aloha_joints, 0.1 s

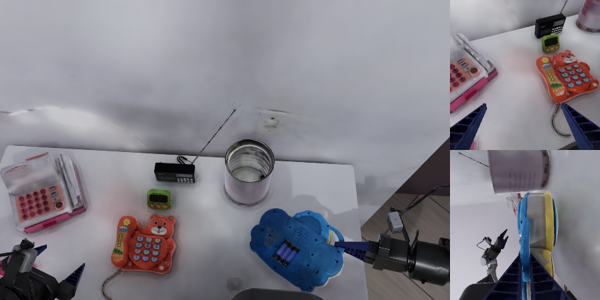R joints -1 -79 6 -98 -160 66 -98, 325 -213 122, 28 94 -20, -8 -18 -98, 11. L joints 64 50 70 -129 124 53 134, 247 429 151, 77 -28 -58, -34 -94 0, 103. Camera 48 50 1053, 49 3 -87, 6 -100 1
[1.122, 0.871, 1.227, -2.248, 2.165, 0.925, 2.336, 1.00, -0.023, -1.373, 0.109, -1.713, -2.787, 1.160, -1.708, 0.11]

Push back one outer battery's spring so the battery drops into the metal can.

[1.117, 0.889, 1.224, -2.251, 2.154, 0.914, 2.327, 0.99, -0.133, -1.362, 0.146, -1.583, -2.811, 1.237, -1.532, 0.00]
